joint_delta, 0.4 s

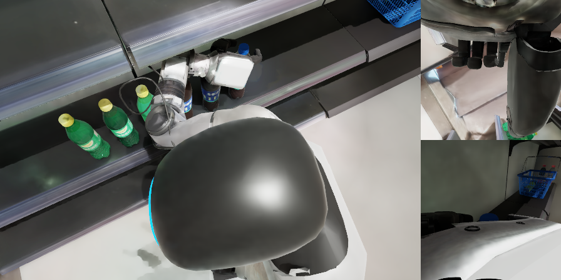R joints -91 -34 -107 3 -48 25 -82, -54 -463 235, -61 -78 -16, -79 61 0, 55, tips -46 67 197, -46 139 205, -40 77 130, -64 82 125, -80 90 121. L joints -8 25 -13 9 0 -22 46, 310 195 156, 84 -52 -15, 54 81 24, 104, tips 6 43 197, 11 170 209, 21 89 128, 40 92 130, 61 100 128. Camera 114 28 785, -6 -38 -92, -99 14 0

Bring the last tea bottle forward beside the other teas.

R549600547175388651825513t500497501i500503500
